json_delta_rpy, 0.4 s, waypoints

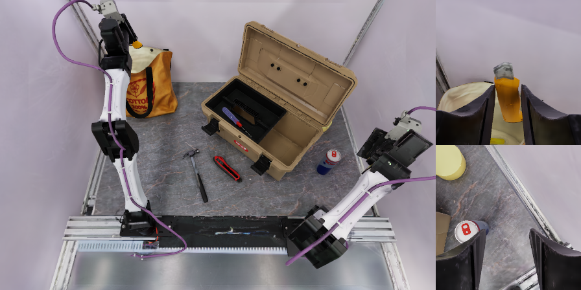R 199 -476 250, 69 -42 -59, -52 -85 -1, 56. L 657 389 388, 98 21 0, 21 -97 14, 28. Camera -166 9 954, 49 3 -87, 1 -100 -3

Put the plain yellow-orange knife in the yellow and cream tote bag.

{"right": {"position": {"x": 0.2, "y": -0.1, "z": 0.2}, "rotation": {"roll": -0.1, "pitch": -0.1, "yaw": 0.0}, "grip": 0.69}, "left": {"position": {"x": 30.3, "y": 4.0, "z": -99.9}, "rotation": {"roll": -1.0, "pitch": 8.6, "yaw": 0.4}, "grip": 0.21}}
